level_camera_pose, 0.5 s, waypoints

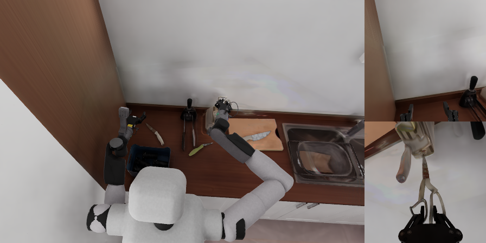R 252 889 740, 26 35 90, -90 -26 36, 18. L -223 977 721, 19 24 95, 98 -1 -20, 70. Camera 1257, 2 83 56, 100 -3 0
R563722435526535590410474536018 L444744430519524595598499480070

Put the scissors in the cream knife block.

R563724436526535590410473536000
